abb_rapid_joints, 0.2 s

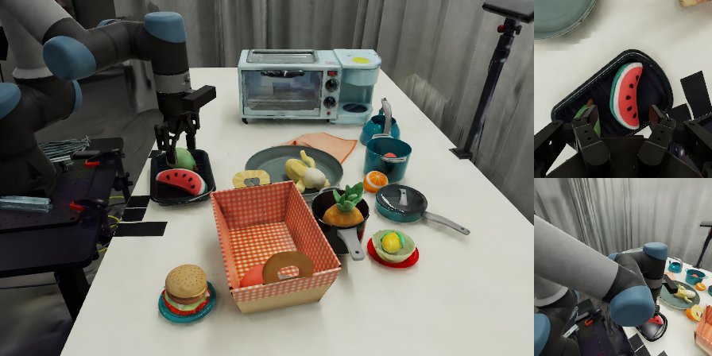R joints -213 -90 130 -130 -90 1, 407 -105 109, 0 0 -100, -57 -82 0, 70. Camera 450 -928 542, 16 83 -54, 98 -19 0
MoveAbsJ [-213.0,-90.5,130.1,-129.6,-90.2,1.4], vmax, fine, tool0;
g_MoveTo 69.6;

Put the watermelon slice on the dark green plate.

MoveAbsJ [-213.6,-86.2,132.5,-136.0,-89.7,2.6], vmax, fine, tool0;
